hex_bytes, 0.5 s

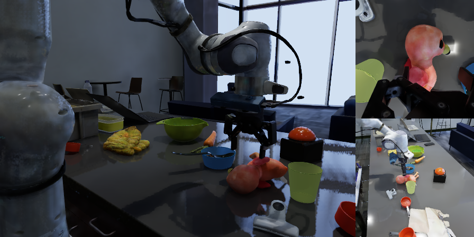R 190 240 651, -1 100 2, -68 -3 73, 83. Camera 336, 0 20 98, 100 2 0

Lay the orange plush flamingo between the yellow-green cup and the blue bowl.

7FB8016987F27F580E002
